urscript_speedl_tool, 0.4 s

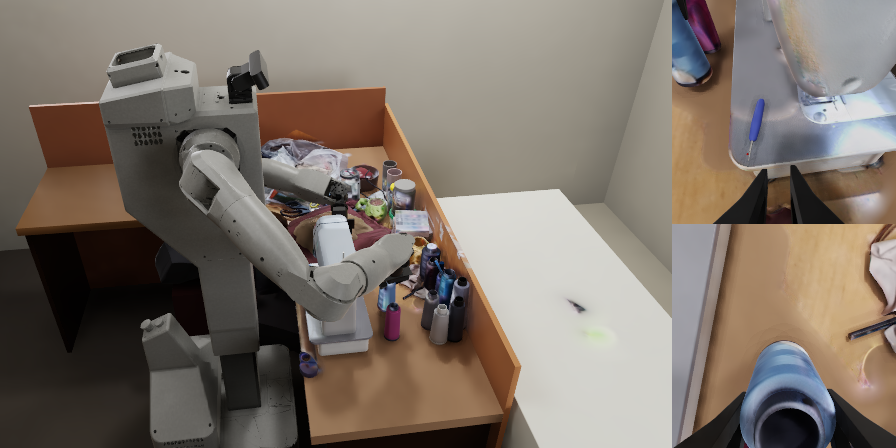R 164 1214 1442, -11 93 34, 94 -2 34, 48. L 16 1221 1649, 2 46 -89, -100 3 -1, 14. Camera 1334, 0 56 83, 100 0 0

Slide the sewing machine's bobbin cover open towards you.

speedl(in_tool([-0.010, -0.022, 0.013, 0.03, 0.00, -0.10]), a=5) # right
rq_move(131) # right
speedl(in_tool([-0.005, 0.085, -0.002, 0.23, 0.00, -0.13]), a=5) # left
rq_move(230) # left
